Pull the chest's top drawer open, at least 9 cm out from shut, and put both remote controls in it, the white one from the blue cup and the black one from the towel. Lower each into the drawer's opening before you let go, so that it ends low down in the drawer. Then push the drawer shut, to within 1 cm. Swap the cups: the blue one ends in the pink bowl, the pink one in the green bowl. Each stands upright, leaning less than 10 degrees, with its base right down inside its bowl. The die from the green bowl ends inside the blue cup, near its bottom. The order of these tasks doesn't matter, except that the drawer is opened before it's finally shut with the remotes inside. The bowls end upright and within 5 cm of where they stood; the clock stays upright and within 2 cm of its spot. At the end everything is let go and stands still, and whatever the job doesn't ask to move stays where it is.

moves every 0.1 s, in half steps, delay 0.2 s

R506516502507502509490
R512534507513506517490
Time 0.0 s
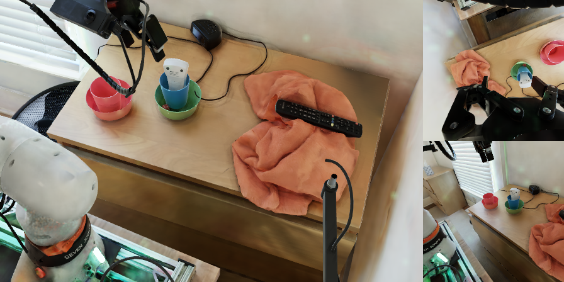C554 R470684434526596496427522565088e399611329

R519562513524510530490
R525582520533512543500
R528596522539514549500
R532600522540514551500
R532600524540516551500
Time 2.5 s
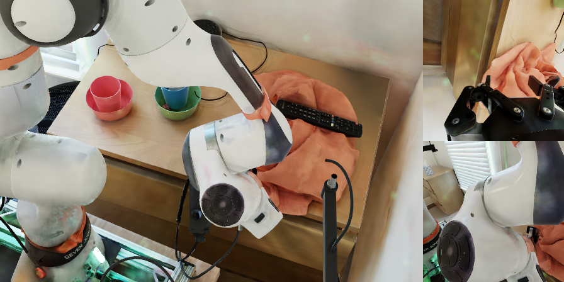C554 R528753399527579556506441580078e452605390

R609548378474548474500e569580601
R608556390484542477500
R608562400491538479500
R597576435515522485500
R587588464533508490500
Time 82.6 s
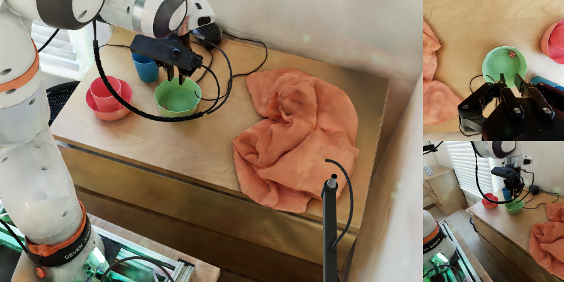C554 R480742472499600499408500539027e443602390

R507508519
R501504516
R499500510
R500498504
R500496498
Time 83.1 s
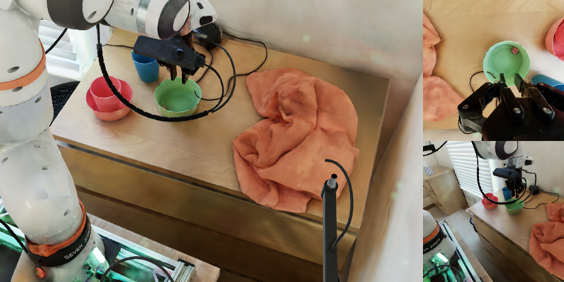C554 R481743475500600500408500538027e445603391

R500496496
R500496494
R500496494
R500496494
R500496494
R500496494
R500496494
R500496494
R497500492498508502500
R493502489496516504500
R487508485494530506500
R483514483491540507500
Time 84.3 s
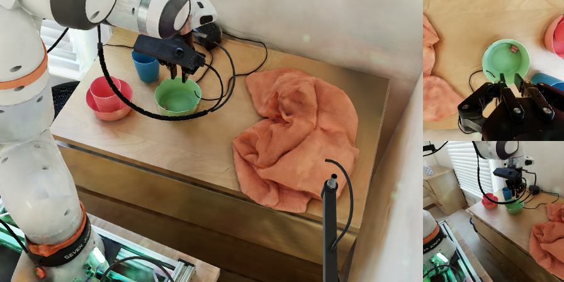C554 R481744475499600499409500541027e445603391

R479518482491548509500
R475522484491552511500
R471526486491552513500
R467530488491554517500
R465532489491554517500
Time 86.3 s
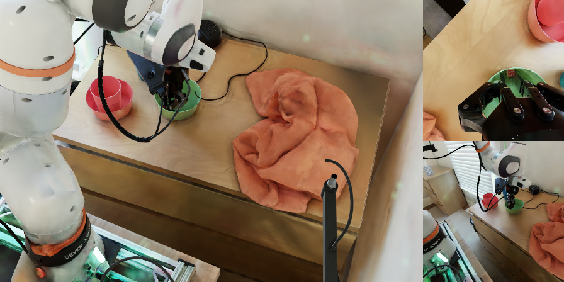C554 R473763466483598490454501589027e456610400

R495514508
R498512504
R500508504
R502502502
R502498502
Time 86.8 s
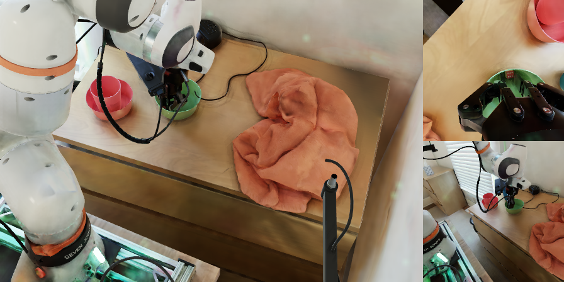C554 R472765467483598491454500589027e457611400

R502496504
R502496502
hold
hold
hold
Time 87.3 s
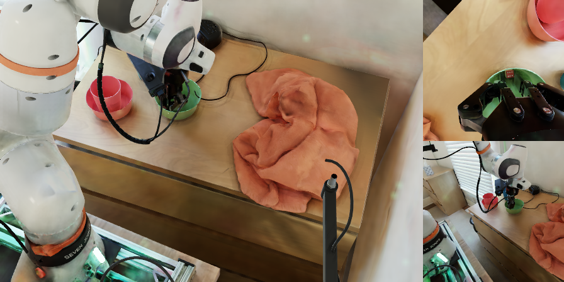C554 R472765467483598492454500589027e457611401

hold
R498498498498498500473
R498498498498498500473
R498498498498500500473
R500498498498500500486
R500498498500500500486
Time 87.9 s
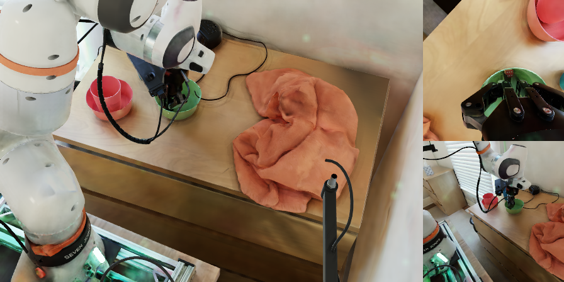C554 R472765467483598492454500589014e457611401

R500498498500500500486
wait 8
R500470498
R502440498
R500398500
R498364502
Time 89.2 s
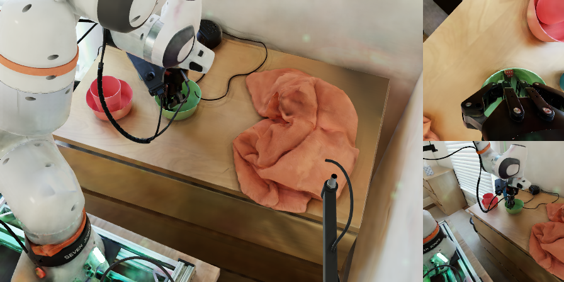C554 R473763467484598491454501589014e455609399

R486350521504498498490
R479352539506498494490
R460396577511498489490
R446440612513498487490
R432482637513500485490
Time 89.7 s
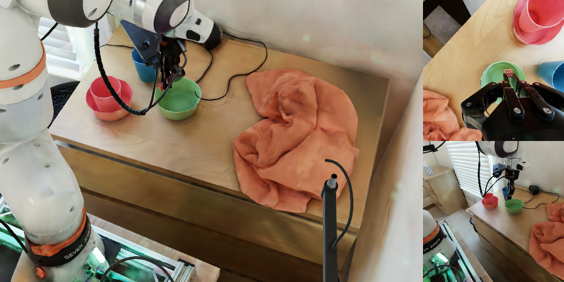C554 R472739472488599492454502589014e443603392

R431510651511500485490
R446522638511500489490
R459530619511500493490
R480530583508500499490
R496524552506500502490
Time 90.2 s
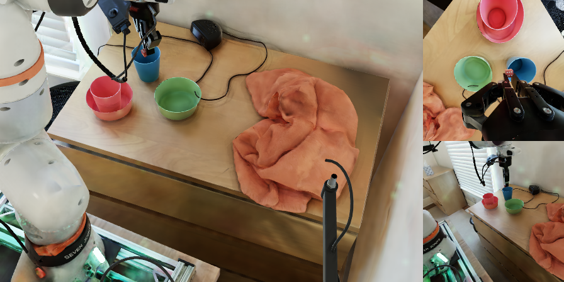C554 R460734493501600497454503589014e441603395

R504518532
R506512523
R503510520
R501510520
R499510518
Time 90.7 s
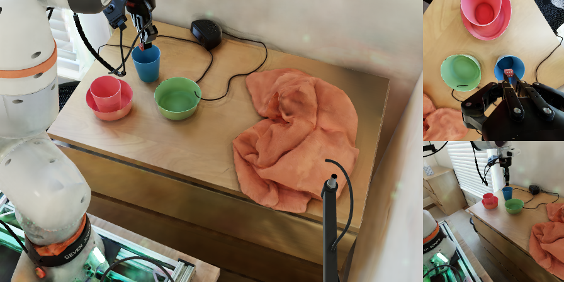C554 R459736497501600498454502589014e444606400

R499510514
R499508508
R500504504
hold
R500496498
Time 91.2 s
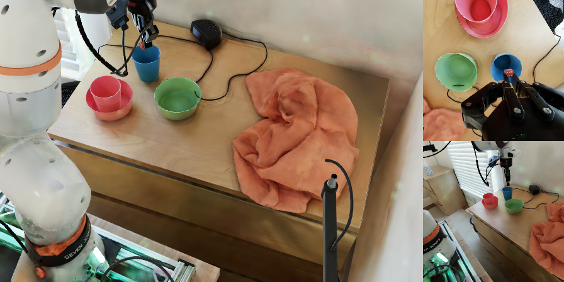C554 R459738500499600500453500589014e445607401

R500496498
R500496496
R500496496
R500496496
R500496496
R500496496
R500496496
R498520494
R497542490
R495562490
R493576491
R492580495
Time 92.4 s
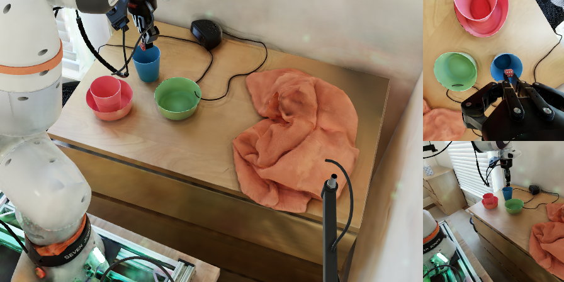C554 R460740499501600500453501588014e446608402

R494580500
R494574502
R494568504
R494550504
R496532506
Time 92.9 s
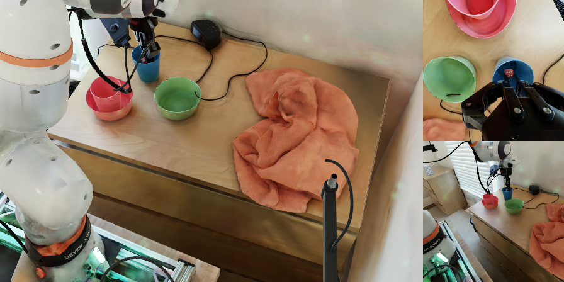C554 R459752498501600500453501588014e450611407

R496518506
R497510508
R497508508
R498508506
R498508506500502502514
R498508504500502502508
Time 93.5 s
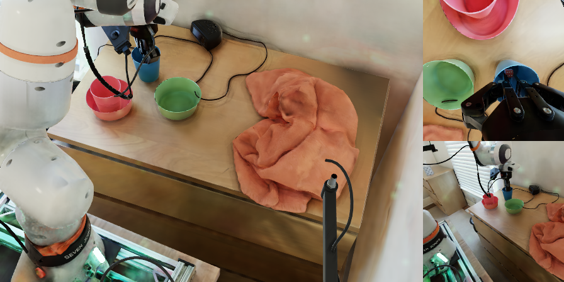C554 R459755498500600500453500588014e451613409

R500508504500500500508
R500504502
R498506496
R498504498
R498504498
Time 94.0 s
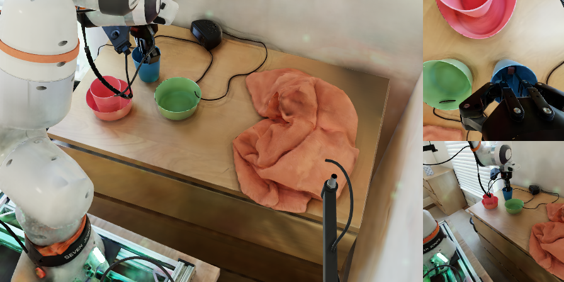C554 R459756499500600500454500589022e451614410

R498504498
R498504498
R498504498
R498504498
R498504498
R498494498
R498486498
R498486498
R498486498
R498486498
R498486498
R498486498
R498486498
R498486498
R500486498
R502488498
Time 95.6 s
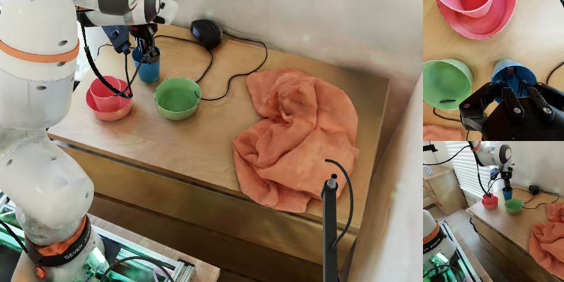C554 R458756499501600499453501588022e451614410

R504490496
R504492496
R502496496
R500500494
R500502494
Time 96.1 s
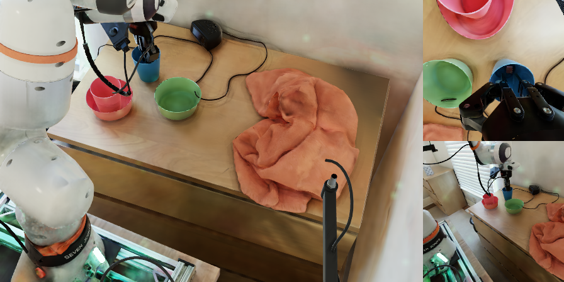C554 R459754499501600500454501589022e451613409

R500504494
R498504496
R498502498
hold
hold
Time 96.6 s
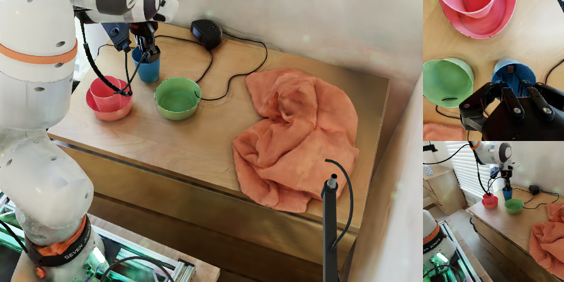C554 R459754499500600499454501589022e451613409

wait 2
R500476502
R500450502
R496414494502496500500
R493386483500490498500
R481398460498476498500
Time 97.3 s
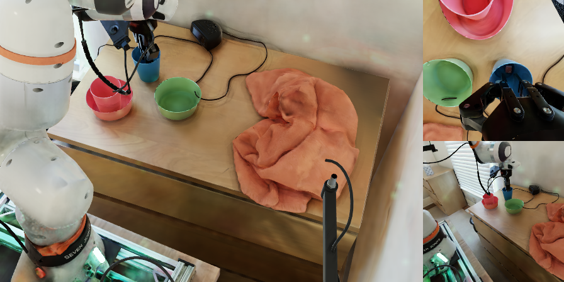C554 R458750500499600501453499588022e448611406

R470420442498464496500
R461456429498456496540
R457482425498454496540
R459494427498452496540
R461496435500452496540
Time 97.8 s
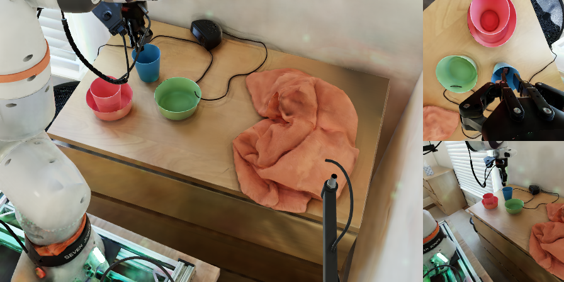C554 R452736491498600500435499576034e439603395

R460494441504452496540
R460492443504452496528
R462490443504452496515
R460488443504450496500
R460486449506452496500
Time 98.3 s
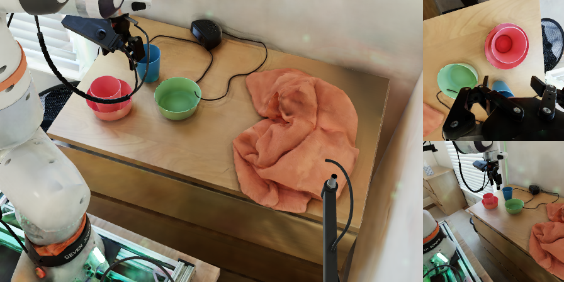C554 R443737479498600498414499552087e429600387

R457486453506454494500
R466486465506464494500
R474486478506474494500
R484486493506484496500
R490486503506492498500
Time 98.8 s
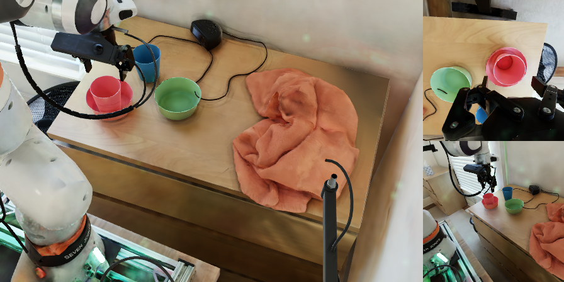C554 R437737468499600498404500528087e421598379

R493488512504496498500
R493488516
R493488516
R493488516
R495490514
R497490512
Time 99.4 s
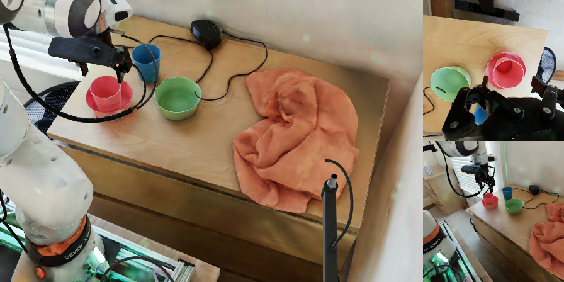C554 R436737467500600499403500524087e418598377

R499492510
R502496506
hold
hold
hold
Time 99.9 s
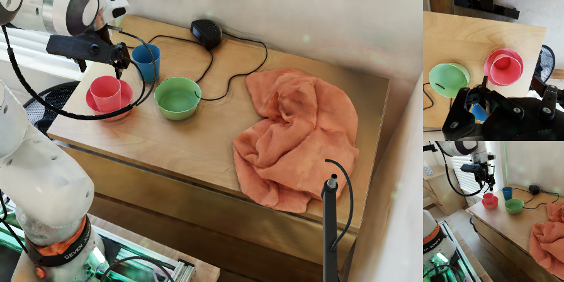C554 R435735469500600501403500524087e418598376

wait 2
R500520498
R500536496
R500552496
R498566498
R498574500
R498574502
R496572502
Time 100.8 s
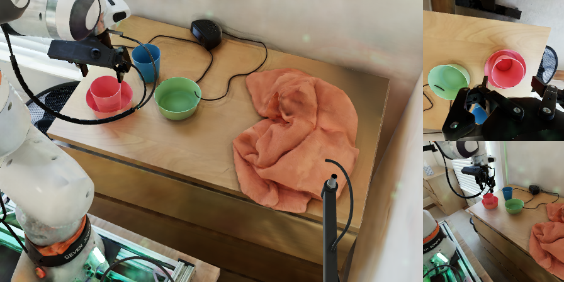C554 R436740468502600500403502523087e422598380

R496570502
R494564502
R492560501
R492544503
R494530504
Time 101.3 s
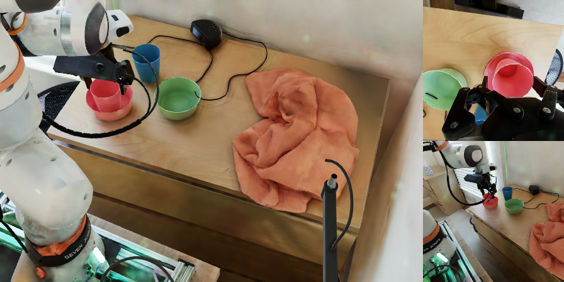C554 R436751468502600499403502523087e429600389

R498518506
R500510506
R499508508504502502460
R498508506502500504460
R496508504502500504460
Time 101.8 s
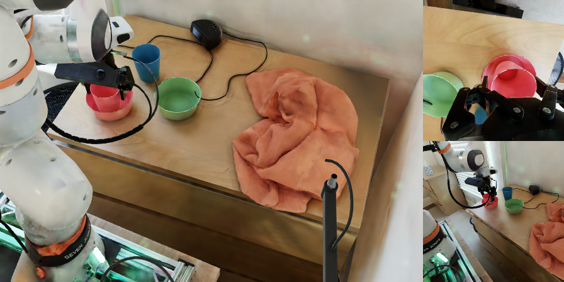C554 R436753468501600500403502524087e433601392

R494508500500500502460
R494508500500500502460
R494508500500500502460
R494508500
R494508498
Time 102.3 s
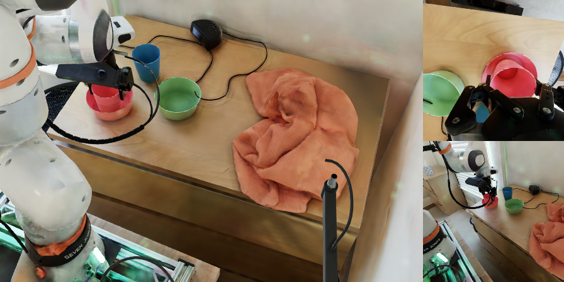C554 R436754469501600500403501524076e433601392

R494506498
R494506498
R494480498
R494454498
R494414498
R500376494
R507368490498496494490
R505372488501496492490
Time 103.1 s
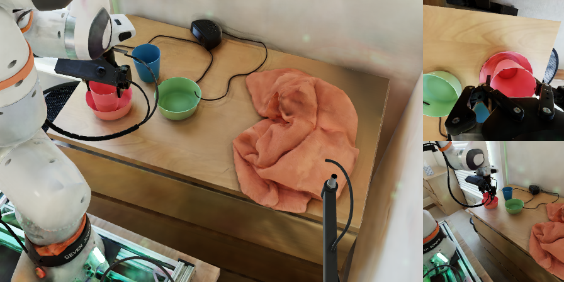C554 R435749470496600500403497526076e430600389

R497408484502496494490
R491442483502496496490
R489466485
R489480483
R489484483
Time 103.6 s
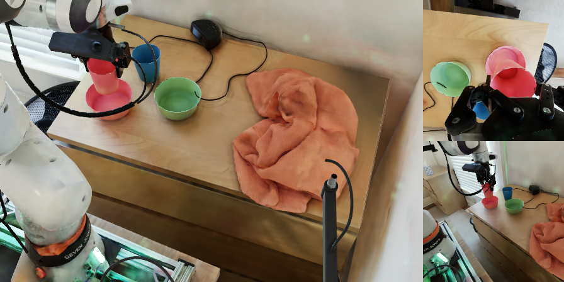C554 R437735471501600500403501525076e419598378

R489484483
R493482485
R497482490
R501486492
R502492494
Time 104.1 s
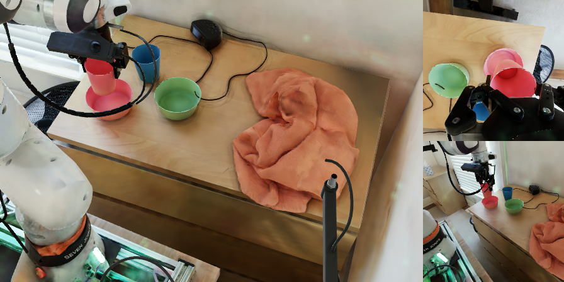C554 R435734469499600500403499524076e417598376

hold
hold
R500506502
R498504504
R498504506
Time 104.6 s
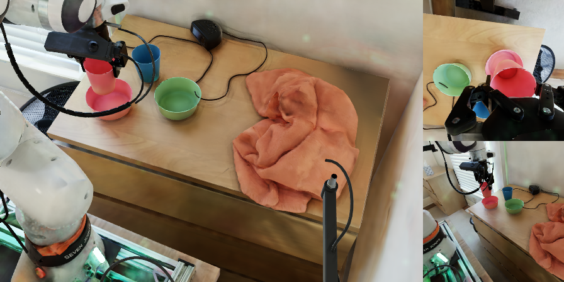C554 R436732468501600500403501524076e415598373

R498504506
R498504506
R498504506
R498504506
R498504506
R527504508500502502490
R557502510500504502490
R605500514500510502490
R641500516500512500490
R663502518500514498490
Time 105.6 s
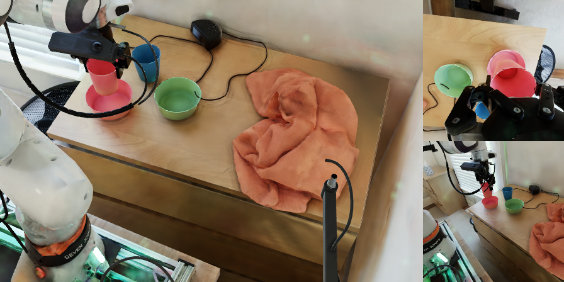C554 R440733468499600500404499526076e418598375

R669506518498514498490
R665514520498514498490
R659520520498512500490
R617550519498508500490
R579580518
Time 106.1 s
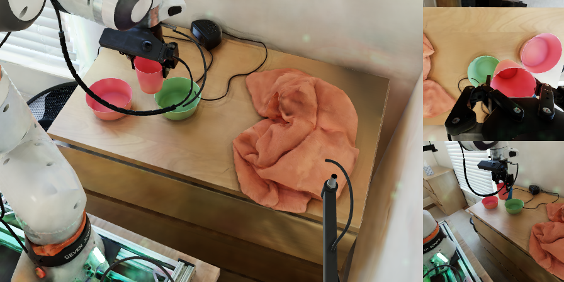C554 R470733469499600500407499537076e429599382

R539596517
R515598515
R505582514
R505564514
R507542515502504494490
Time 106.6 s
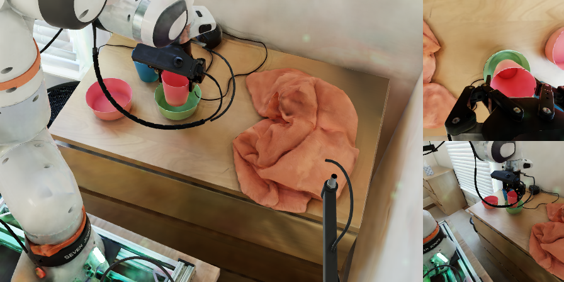C554 R480749469498600499407498537076e444603391

R507530515502504494490
R503514514502502494490
R501512508
R500512506
R500512506
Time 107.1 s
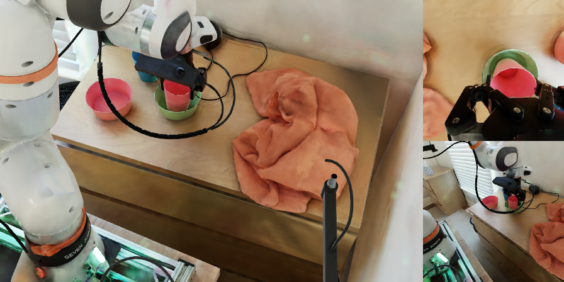C554 R480753470498600500407498538076e450605395

R500512506500502496514
R500512506500502496512
R500512506500502496512
R500510504502502498509
R502504504
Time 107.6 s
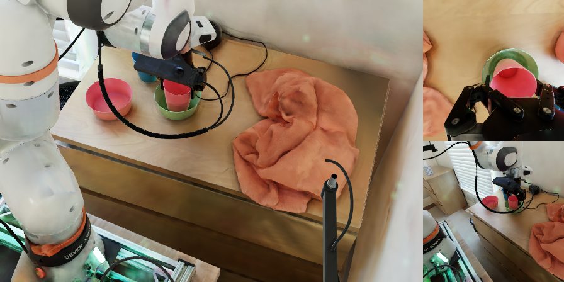C554 R480754471500600500408500538088e450606395

R502494502
R504486502
R504484502
R502486500
R500488496
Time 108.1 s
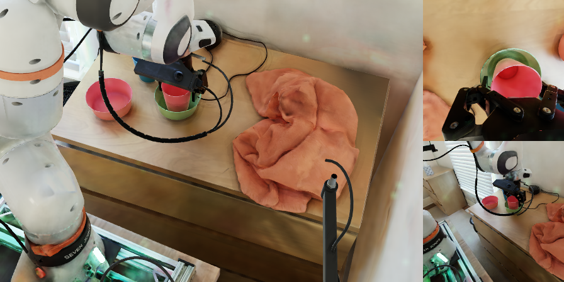C554 R480756472499600501408499539087e452607396

R498490494
R497484492
R497480492
R495484490
R493490489
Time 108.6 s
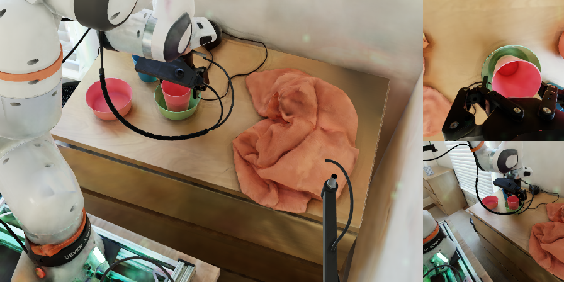C554 R481755472501600501408500539087e451606396

R493496489
R491500489
R491502489
R491502489
R493502491
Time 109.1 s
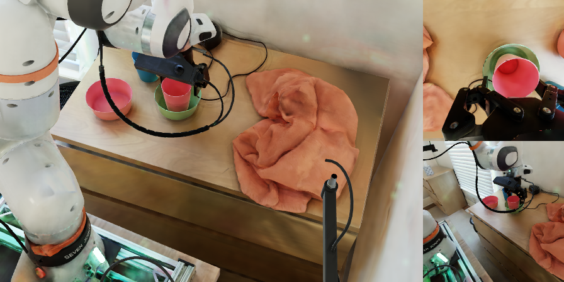C554 R481753472501600501408501538087e450606395

R494500494
R498498496
hold
hold
hold
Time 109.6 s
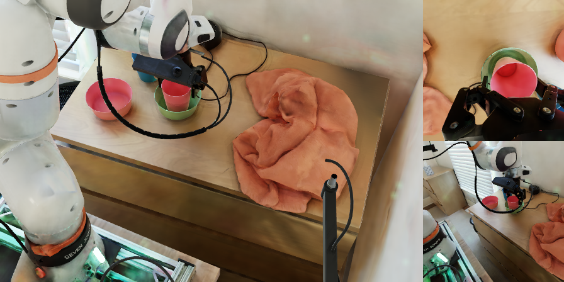C554 R480753471500600500408500539087e450605395

hold
hold
hold
R500480502
R500456502
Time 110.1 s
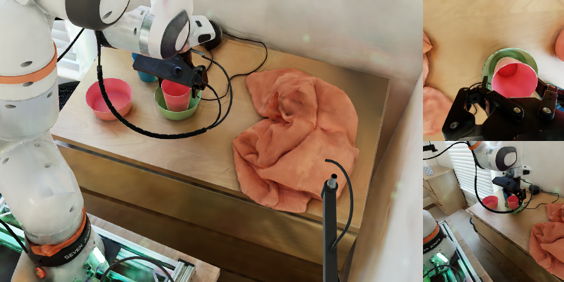C554 R480753471500600500408500539087e448605394

R495422508
R493394514500498498500
R471404542500494498500
R451424571500492496500
R431458595500490498500
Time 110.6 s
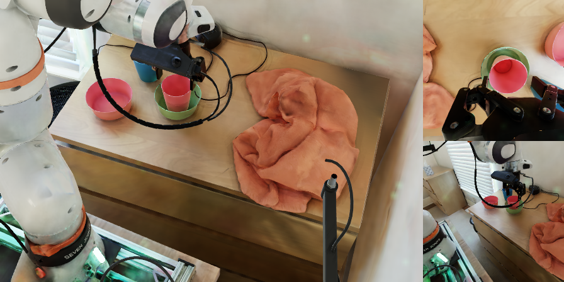C554 R478742472499600500408499538087e443602391

R418484612500492500500
R419500618500494502500
R425512623498494502500
R444518606
R461522591498498502500
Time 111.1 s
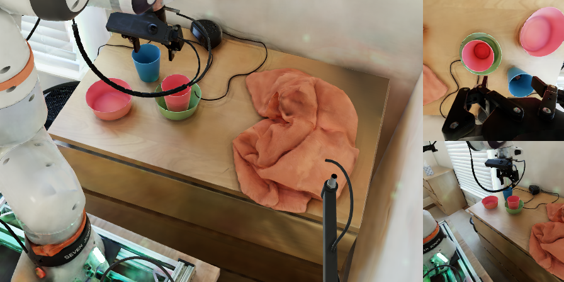C554 R463734487501600501405500530087e438602391

R485522565
R501520544
R508516531
R510514525
R509512521
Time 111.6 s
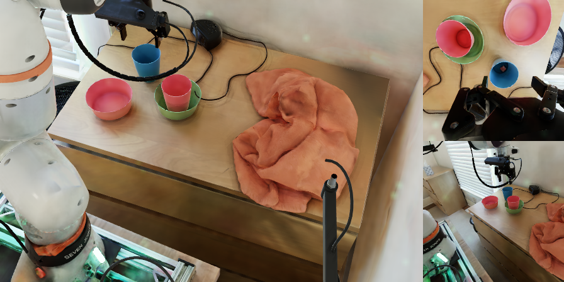C554 R457735496499600500404499528087e442605397

R505510514
R503508508
hold
hold
R500496496
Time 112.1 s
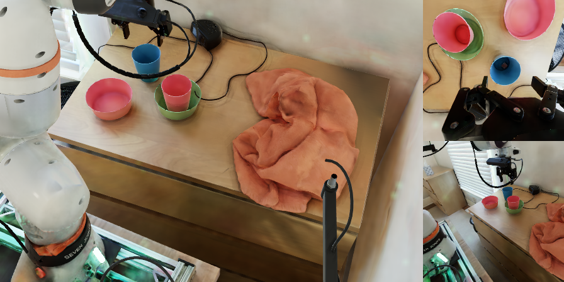C554 R458737499499600500404499529087e445606400

R500494496
R500494496
R500494496
R500494496
R500494496
R500494496
R500496494
R500496494
R498498496
R498500496
R498502496
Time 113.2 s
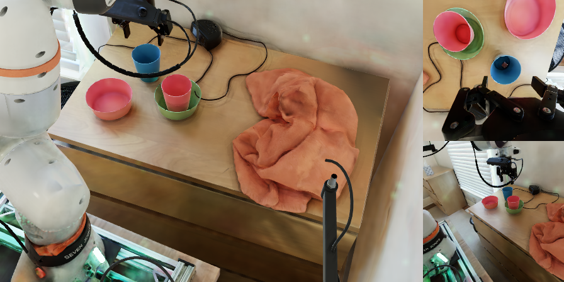C554 R458736499500600500404500529087e445606400

R498504496
R498504496
R498502498
hold
hold
hold
